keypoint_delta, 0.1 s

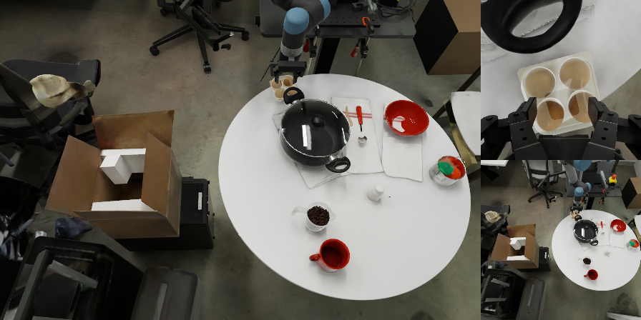R 182 1023 904, 0 100 0, -100 0 4, 57. Camera 1106, 0 88 47, 100 0 0

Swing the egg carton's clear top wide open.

R502504501495500505504500495
